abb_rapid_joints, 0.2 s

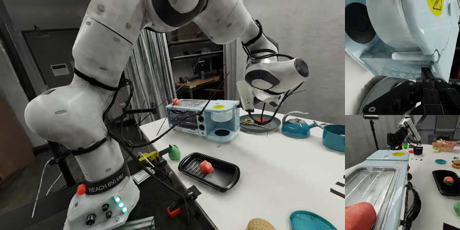R joints -20 39 14 -97 57 120 -24, 688 80 194, 16 80 -57, 31 51 80, 0. Camera 56 -424 466, 39 86 -33, 87 -46 -17
MoveAbsJ [-20.1,38.7,13.7,-97.1,57.4,120.4,-23.8], vmax, fine, tool0;
g_MoveTo 0.2;

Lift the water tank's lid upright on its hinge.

MoveAbsJ [-20.2,36.6,13.6,-97.4,56.0,117.8,-20.1], vmax, fine, tool0;
g_MoveTo 0.0;
